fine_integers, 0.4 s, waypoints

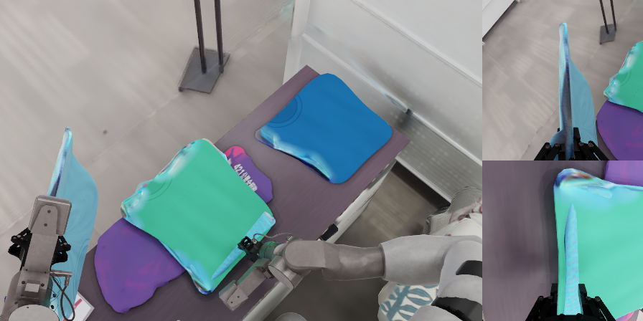R 361 -179 52, 47 1 -88, 88 1 47, 26. L 561 114 424, 72 -38 -58, -67 -62 -42, 10. Camera 142 58 1195, 32 -32 -89, -71 -71 0
36062,-17873,5199,19424,19599,4950,2563,56149,11409,42377,-24172,13685,-14212,960

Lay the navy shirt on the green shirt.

35093,-20011,10075,20185,18821,5341,4078,56137,11386,42368,-24162,13694,-14214,0
